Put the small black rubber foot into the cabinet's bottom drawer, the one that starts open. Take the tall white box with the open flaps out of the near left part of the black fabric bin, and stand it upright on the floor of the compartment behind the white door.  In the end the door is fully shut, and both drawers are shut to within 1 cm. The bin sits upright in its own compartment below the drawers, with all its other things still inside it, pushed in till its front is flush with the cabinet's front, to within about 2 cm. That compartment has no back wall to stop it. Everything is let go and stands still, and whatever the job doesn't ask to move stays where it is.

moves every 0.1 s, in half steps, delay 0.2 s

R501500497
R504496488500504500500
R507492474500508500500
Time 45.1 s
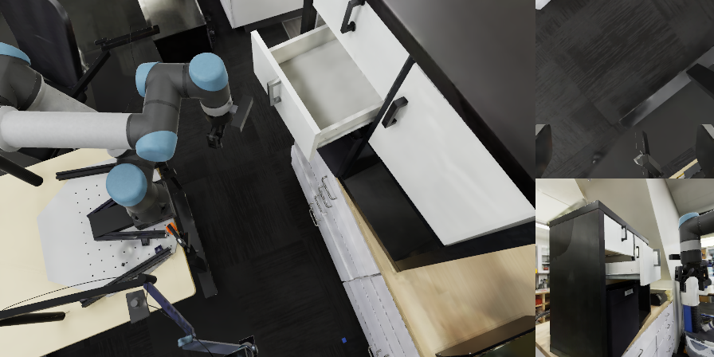C570 R467724364500600501468501405085

R512488459500514500500
R512484445499518498500
R514480432499522498500
R511476420499526498500
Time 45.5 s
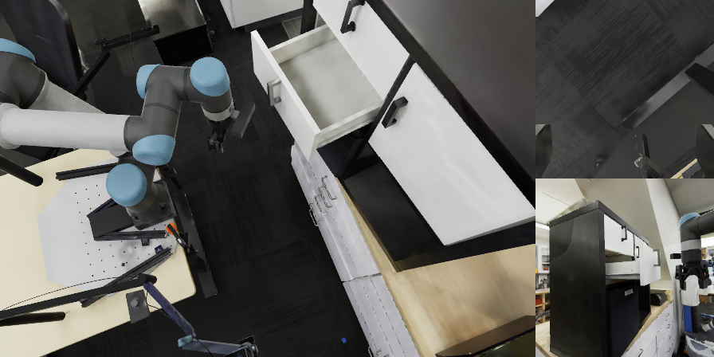C570 R469722358500600501463501407085

R509472409502530499500
R503468396501534497500
R496466389499538498500
R486464381499540498500
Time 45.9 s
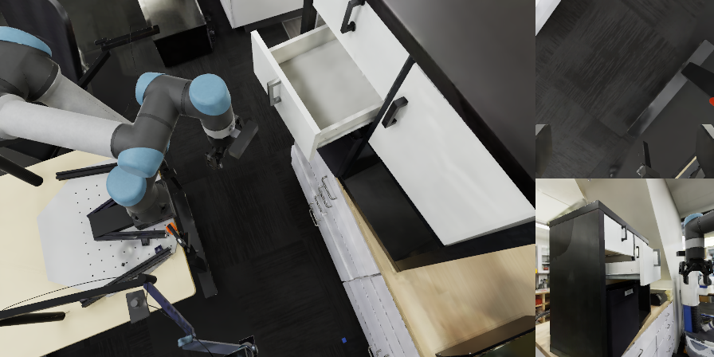C570 R472717343502600500447501415085

R476462377499542498500
R466460372499544498500
R453460374497548499500
R439458375497550499500
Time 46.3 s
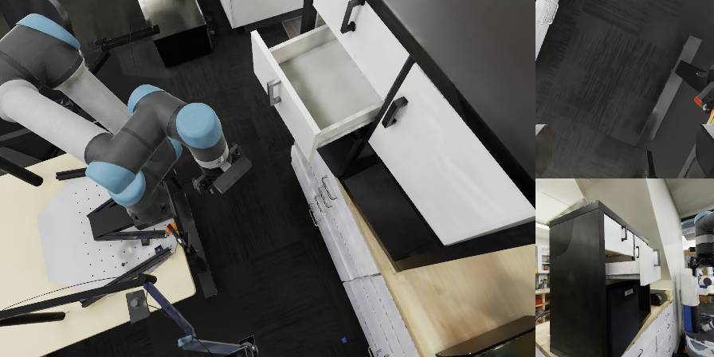C570 R469710321504600499427502431085

R427456378496550498500
R415456386496552498500
R405456395496552498500
R395456406497554499500
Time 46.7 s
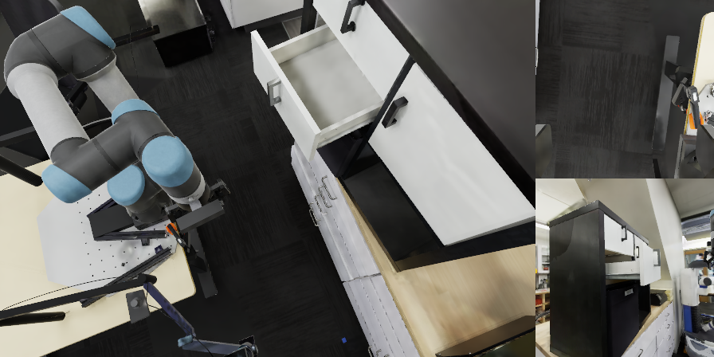C570 R458702298504600495410502457085

R388456417497554499500
R383456432497556499500
R380456446497554499500
R380458460496554500500
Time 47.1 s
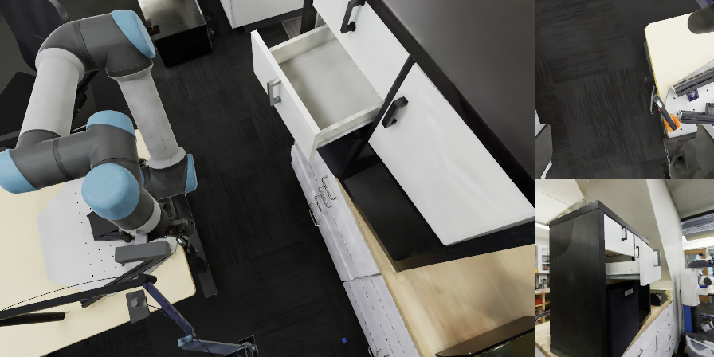C570 R439694280503600492400502491085

R381460474497552502500
R385462488497552502500
R389464497498552501500
R396466507498552501500
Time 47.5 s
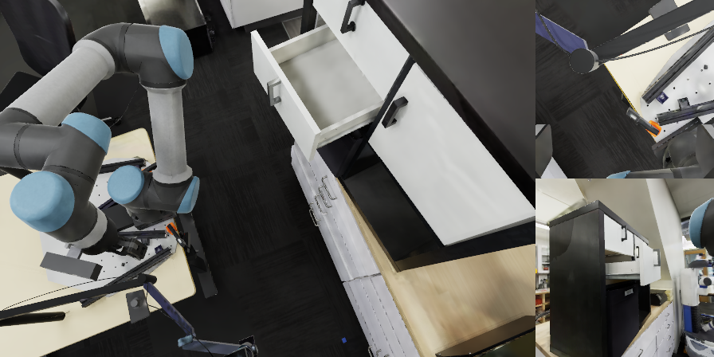C570 R414685273498599488404501529085

R404468516498548501500
R415468523499546503500
R423472528498544504500
R434474530499542503500
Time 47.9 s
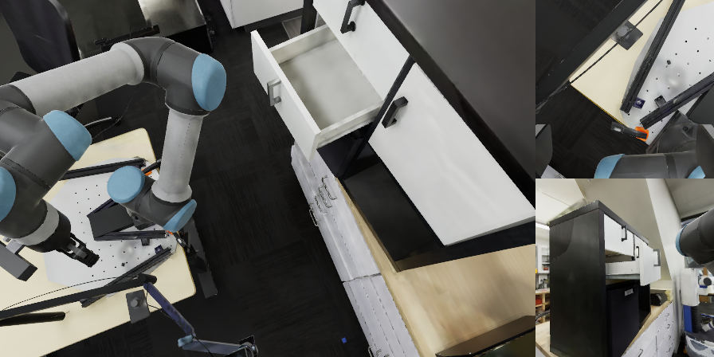C570 R396679274493599488418501557085

R440476533498540501500
R449478532498536501500
R458482531498534501500
R466484529499528503500
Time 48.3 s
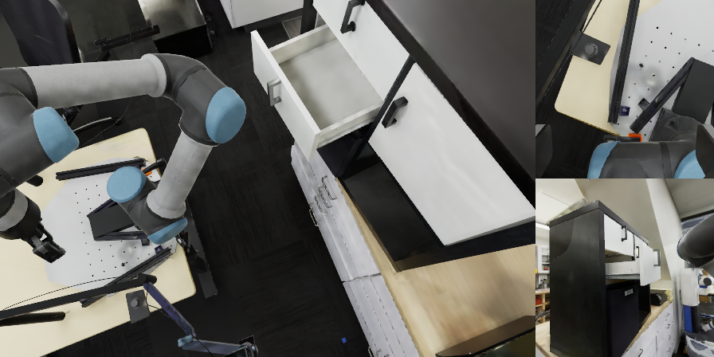C570 R385675279489599489433501575085

R474486526501526502500
R479490523501520502500
R486492519500518500500
R490494514500512500500
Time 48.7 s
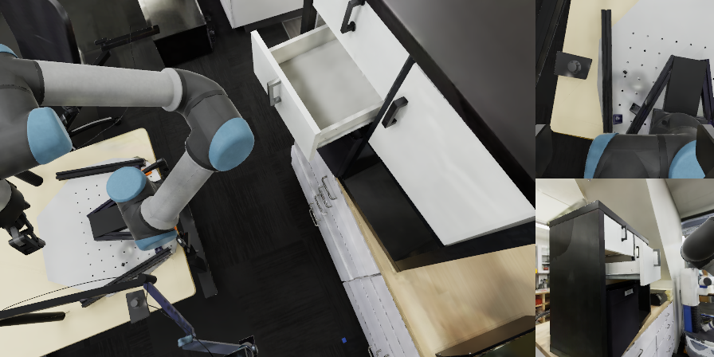C570 R378671284485599491449500586085

R496498509500508500500
R500500504
hold
hold
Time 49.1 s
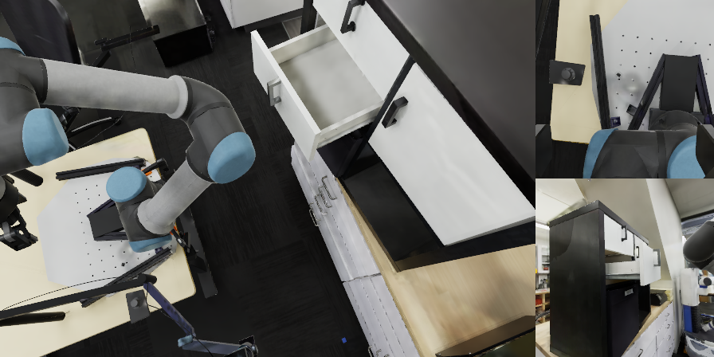C570 R377670286484598492454500589085

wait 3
R493510497
R475530490502496499500
R450562477503492498500
R426598466505486497500
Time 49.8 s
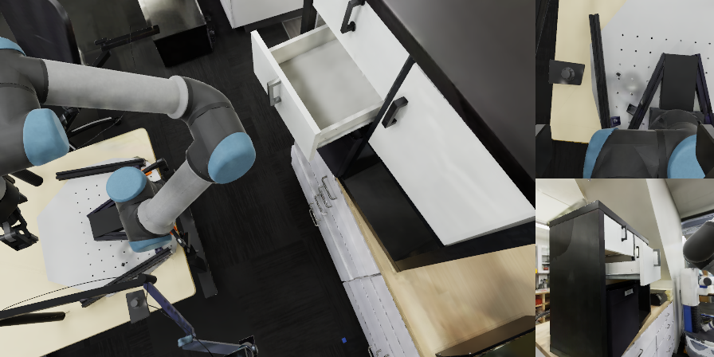C570 R376672286485598492454500589085

R415632459508484497500
R413662460508480497500
R421686462508480497500
R436702470507478496500
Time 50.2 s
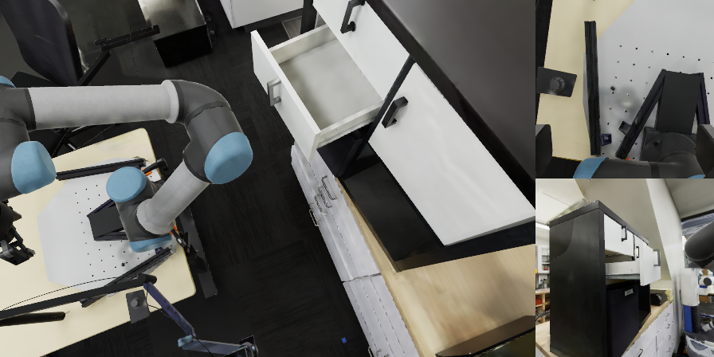C570 R363690280487599494447498585085

R456710479508478495500
R477710491508478495500
R497698499508480497500
R512678507507482496500
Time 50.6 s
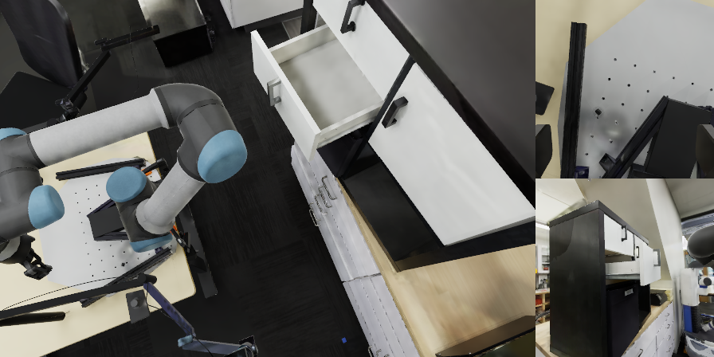C570 R352732275490600498435495575085

R521648510505484497500
R522612512505486497500
R518568510502492499500
R508530505
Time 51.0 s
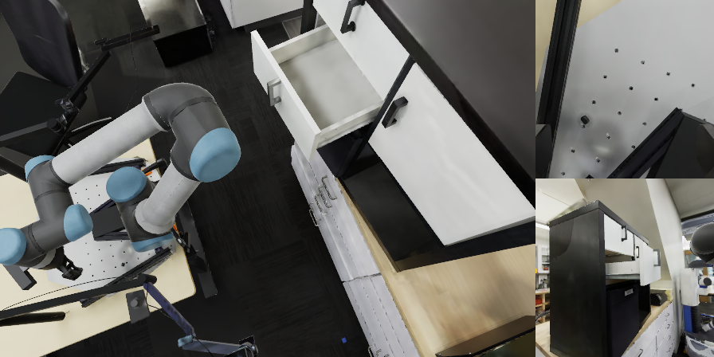C570 R355758276492600501428494569085

R503508501
hold
hold
hold
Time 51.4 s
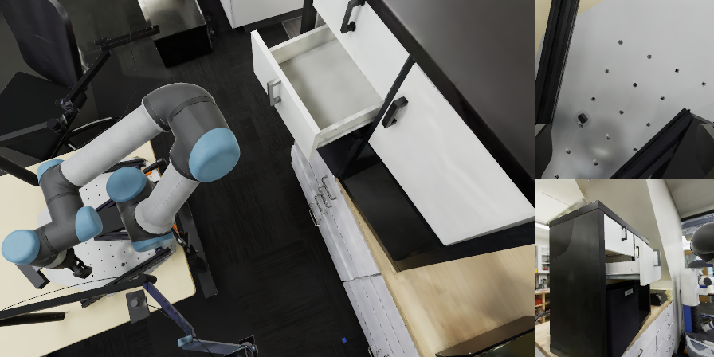C570 R356764277493600501426494567085

R504520495503490498500
R520570490508468490500
R546628490514442481500
R574660500518428477500
R587648513518428477500
R570602517513448483500
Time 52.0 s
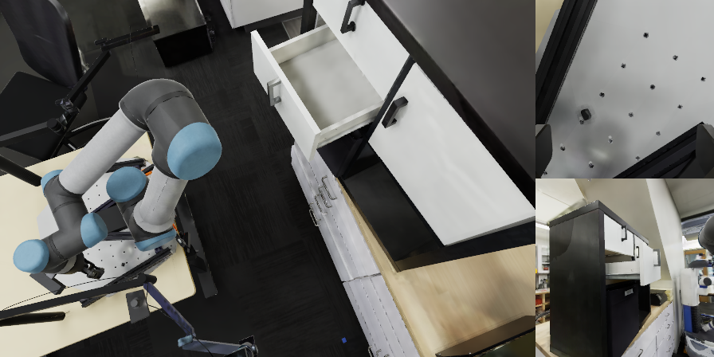C570 R361779276499600506412496548085

R535546511506476491500
R509512504
hold
hold
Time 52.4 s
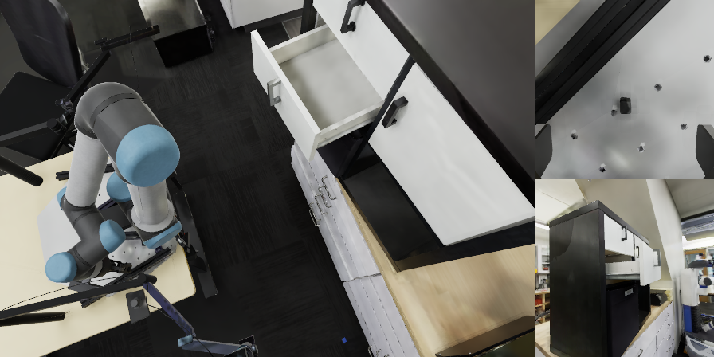C570 R372795278506599514402503521085

hold
R499502498500498500460
R499504498500498500460
R498506497500500500460
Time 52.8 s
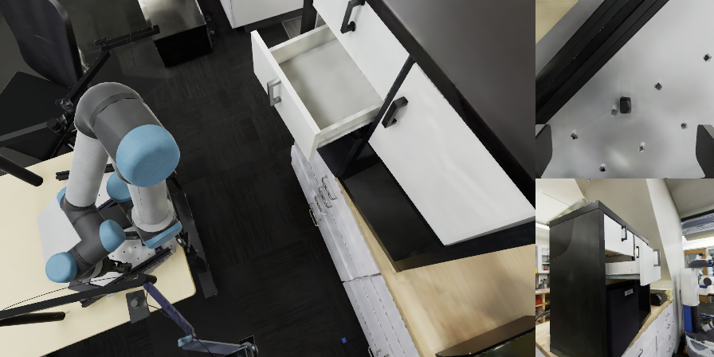C570 R372796278506599514402503521084

R498506497500500500460
R499508498500500500466
R499510498500500500476
R500514500500500500491
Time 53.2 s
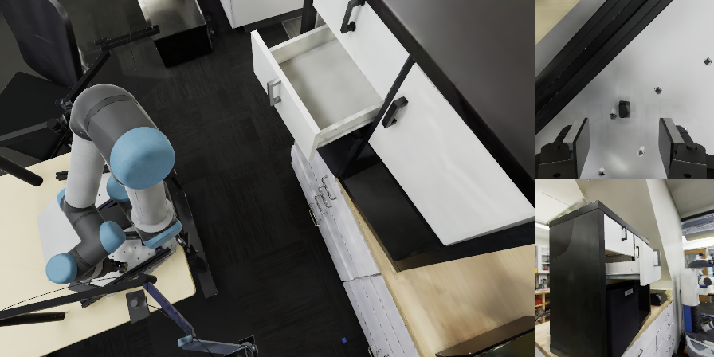C570 R372797278506599514402503521035

R501520502
R502522503
R502524503
R500520504
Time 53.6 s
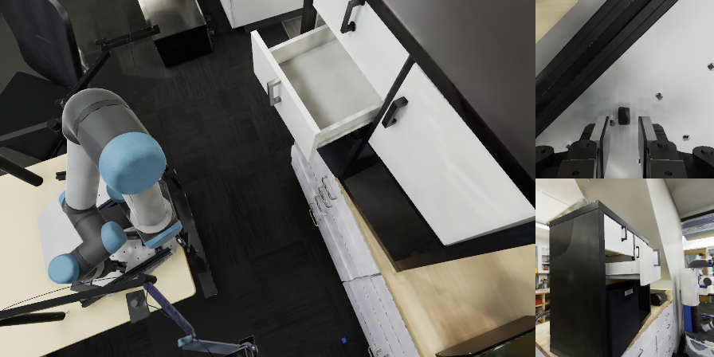C570 R372799278506599514402503521019

R500518504
R499512503
R500508500
R500504500
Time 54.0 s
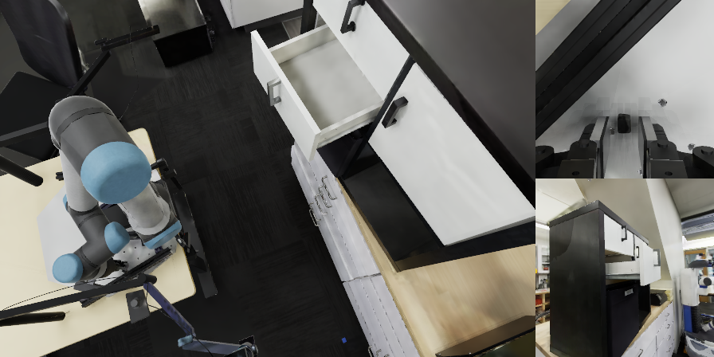C570 R372803278506599514402503520019

hold
R500500500500500500481
R500498500500500500481
R500496500500500500482
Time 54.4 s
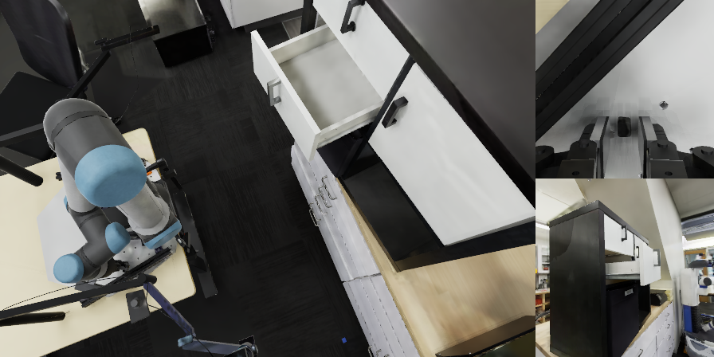C570 R372804278506599514402503520018

R498496501500500500493
R497492499500500500493
R499490498500500500493
R498480497
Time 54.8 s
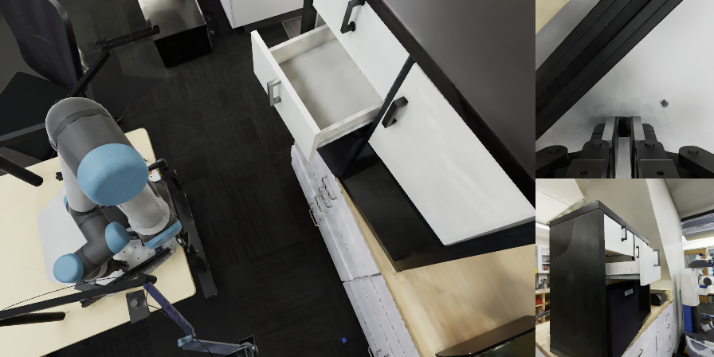C570 R372803278506599514402503520008

R497472495
R497472495
R497472495
R497470495
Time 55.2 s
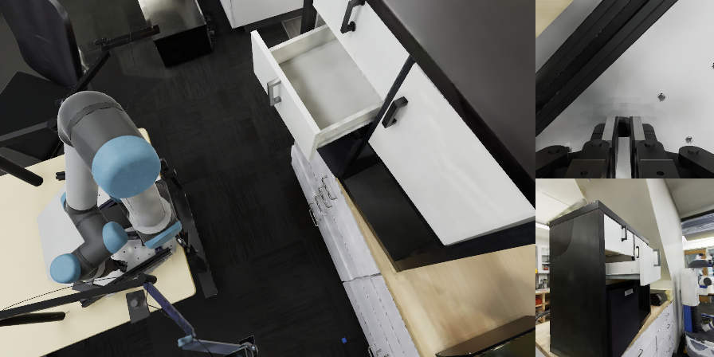C570 R372800278506599514402503520008

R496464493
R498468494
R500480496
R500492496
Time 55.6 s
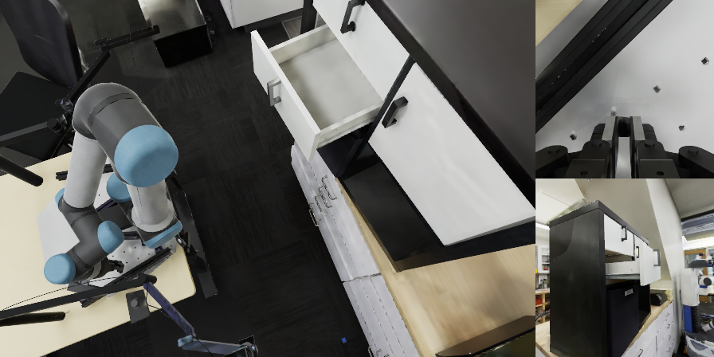C570 R371794277506599514402503520008

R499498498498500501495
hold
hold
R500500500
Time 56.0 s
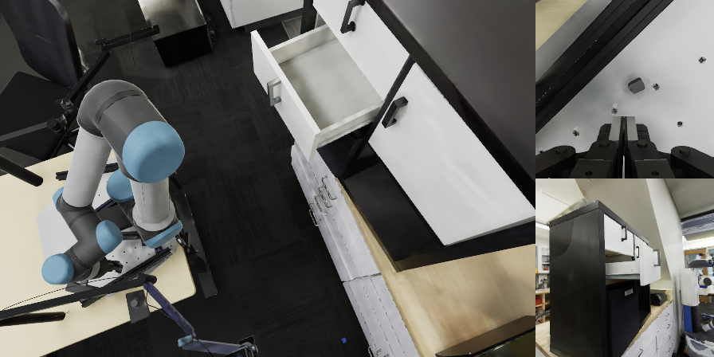C570 R371793277506599514402503520001

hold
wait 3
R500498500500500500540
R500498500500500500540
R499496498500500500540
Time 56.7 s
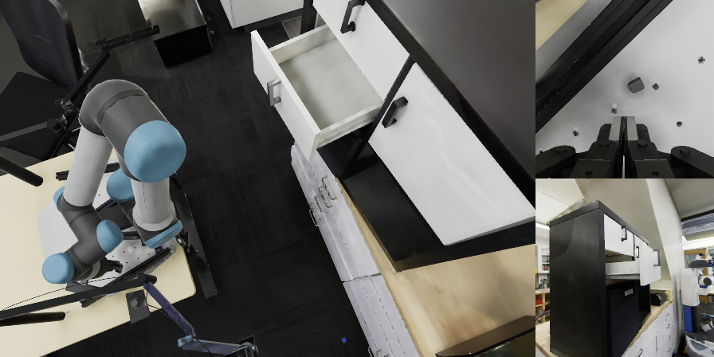C570 R371793277505599514402503520002

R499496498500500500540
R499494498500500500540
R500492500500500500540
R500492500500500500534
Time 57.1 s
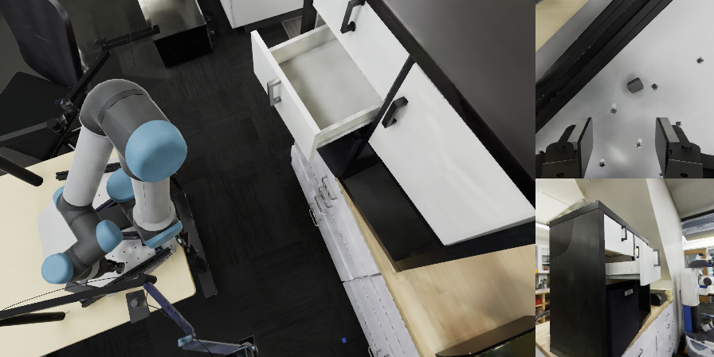C570 R371792277505599514402502520045

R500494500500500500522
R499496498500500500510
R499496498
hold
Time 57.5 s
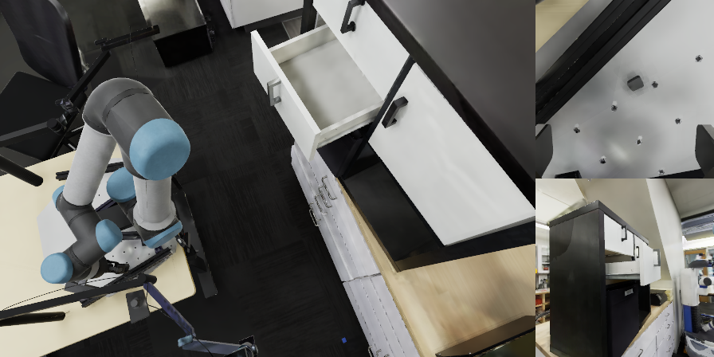C570 R371791277505599514402502520085

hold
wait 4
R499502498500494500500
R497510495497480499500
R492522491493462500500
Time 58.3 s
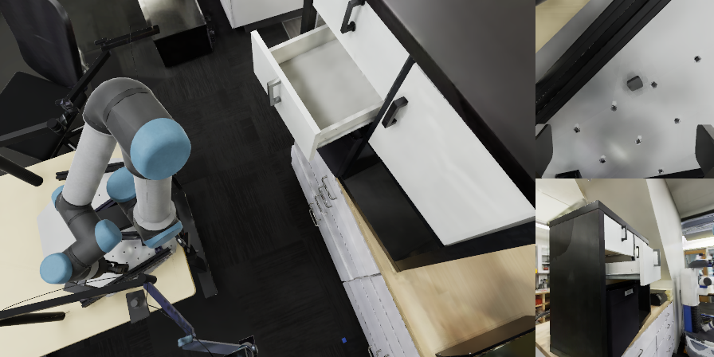C570 R371791277505599514402502520085

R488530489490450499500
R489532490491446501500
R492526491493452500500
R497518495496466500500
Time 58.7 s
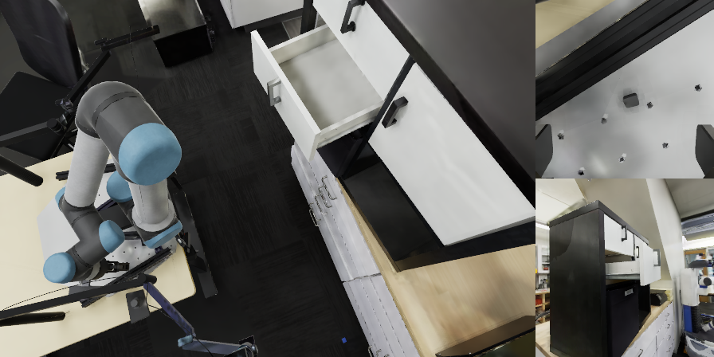C570 R370794275502599510400503496085

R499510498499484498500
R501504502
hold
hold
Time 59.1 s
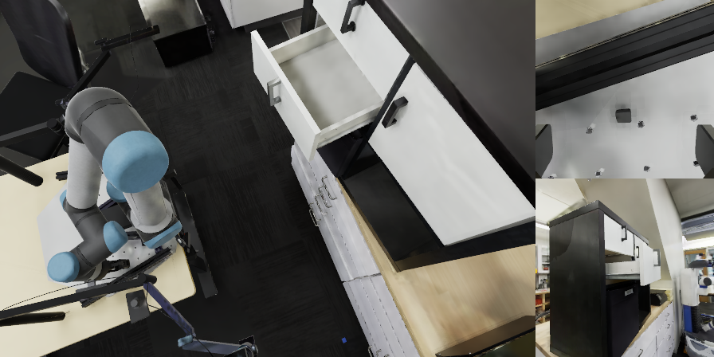C570 R369797274501600508403503477085

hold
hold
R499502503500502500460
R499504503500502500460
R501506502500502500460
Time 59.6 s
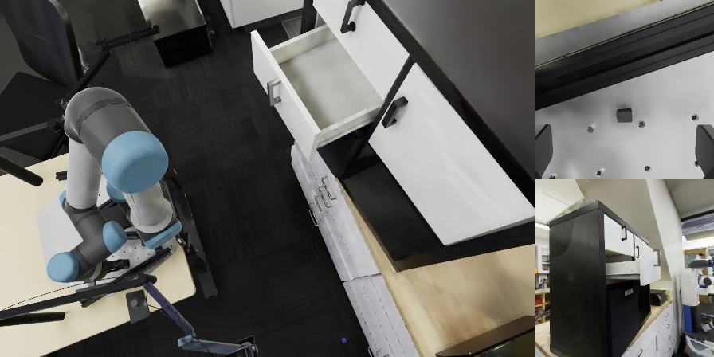C570 R369797274501600508403503477084

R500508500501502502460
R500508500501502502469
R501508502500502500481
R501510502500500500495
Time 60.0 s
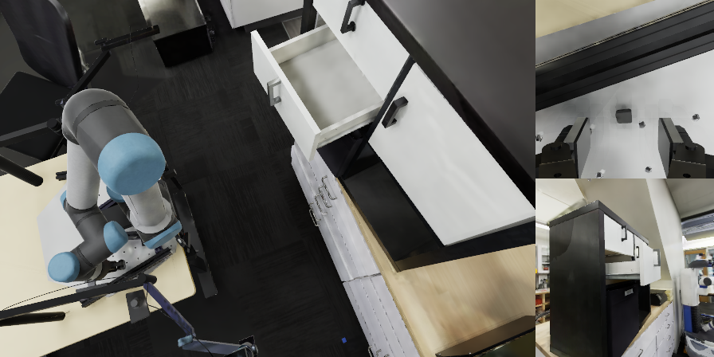C570 R369798274500600508402502479028

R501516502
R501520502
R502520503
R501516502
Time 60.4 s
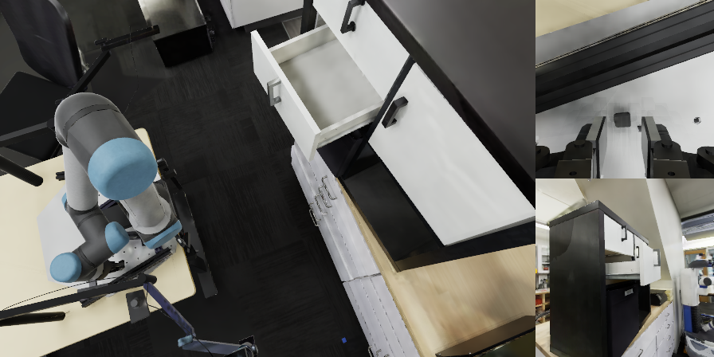C570 R369800274500600508402502479023

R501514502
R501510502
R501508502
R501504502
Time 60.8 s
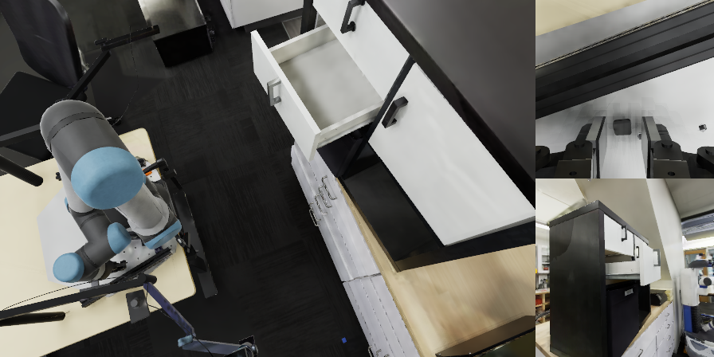C570 R369803274500600508402502479023

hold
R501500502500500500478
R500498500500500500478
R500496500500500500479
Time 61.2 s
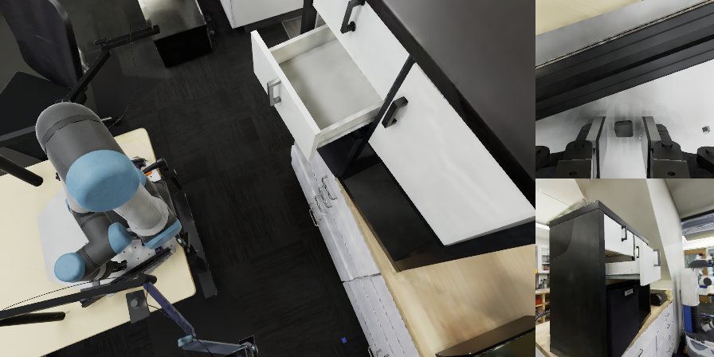C570 R369804275500600508402502479021

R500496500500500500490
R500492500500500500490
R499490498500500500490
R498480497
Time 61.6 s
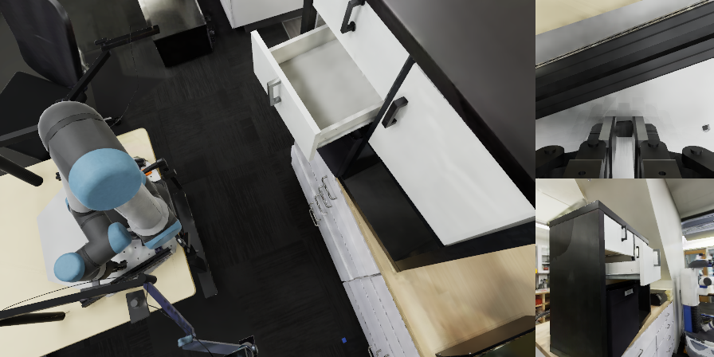C570 R369803275500600508402502479011

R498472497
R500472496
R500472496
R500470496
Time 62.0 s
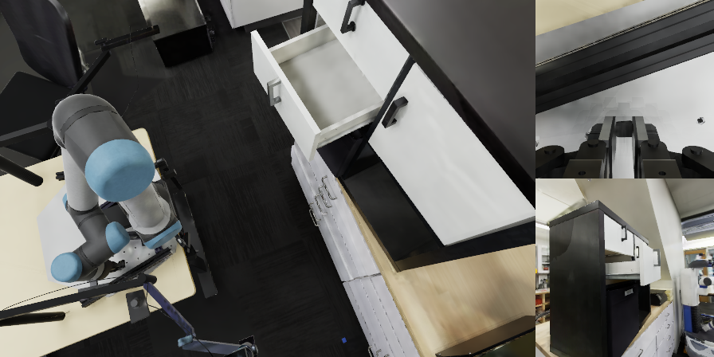C570 R369800275501600509402502479011

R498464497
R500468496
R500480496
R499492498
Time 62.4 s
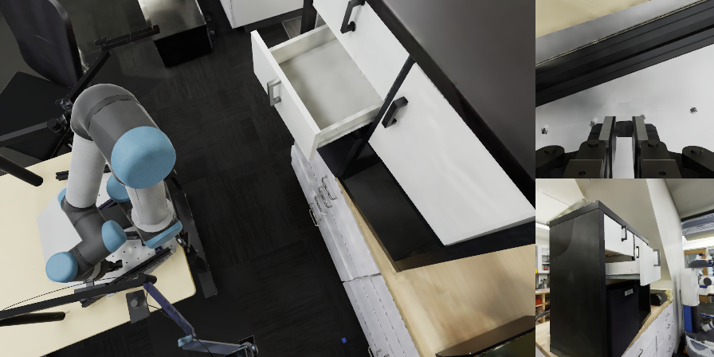C570 R369795274501600509402502479011

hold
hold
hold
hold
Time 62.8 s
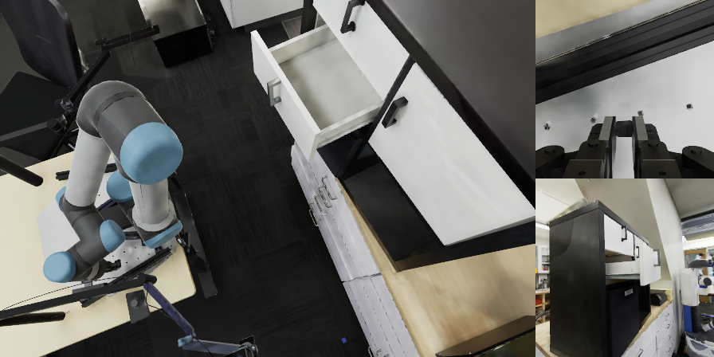C570 R369793274501600508402502479011

R499494498500504500490
R492482498498514501490
R483464499499528503490
R475444502500540504490
R474424504502552503490
R477408512502562503490
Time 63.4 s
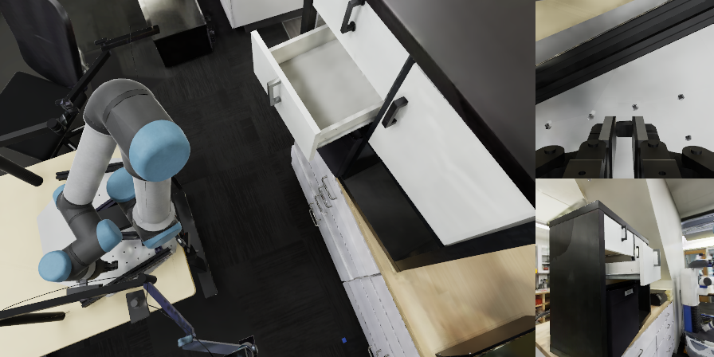C570 R367789274501600508401501490011

R482394521502570506490
R491386530503572508490
R503380538503574508490
R518382543502574506490
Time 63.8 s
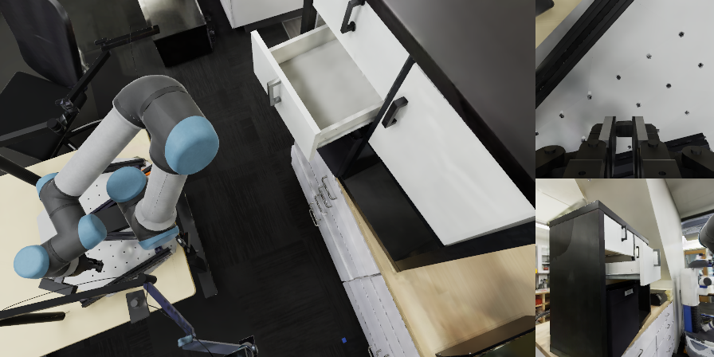C570 R363769277501600509406498535011

R530386547502574506490
R540398548503568508490
R545410548504560507490
R546428542503550505490
